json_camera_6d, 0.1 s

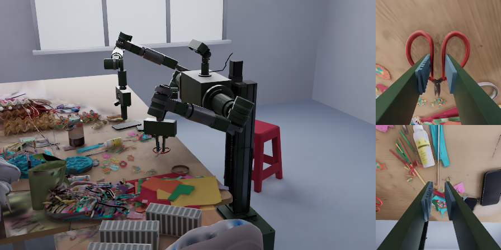R -340 -46 2141, -1 94 34, -39 -31 87, 19. L -133 118 1974, 0 94 34, 97 8 -22, 23. Base. Head 0 49. Camera 835, 0 -94 -34
{"right": {"position": [-0.340, -0.046, 2.141], "rotation": [-0.921, 0.127, -0.368, -0.390, -0.315, 0.866], "gripper": 0.019}, "left": {"position": [-0.133, 0.118, 1.974], "rotation": [0.234, -0.328, 0.915, 0.972, 0.080, -0.220], "gripper": 0.023}, "base": [0.000, 0.000, 0.000], "head": [0.000, 0.848]}

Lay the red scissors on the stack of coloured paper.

{"right": {"position": [-0.340, -0.046, 2.141], "rotation": [-0.921, 0.127, -0.369, -0.390, -0.314, 0.865], "gripper": 0.019}, "left": {"position": [-0.129, 0.111, 1.955], "rotation": [0.215, -0.331, 0.919, 0.977, 0.071, -0.203], "gripper": 0.009}, "base": [0.000, 0.000, -0.001], "head": [0.000, 0.846]}
